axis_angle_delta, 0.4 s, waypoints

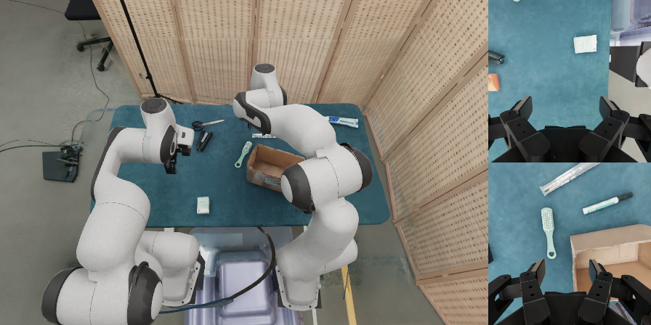R 538 -65 245, -7 2 -100, -45 -89 1, 56. L 329 245 315, 1 2 -100, -100 3 -1, 85. Camera -168 -12 1241, 48 0 -88, 3 -100 2

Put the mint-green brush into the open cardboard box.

right position: 5.3 3.9 -11.0; rotation: 0.24 0.12 0.96 3.8
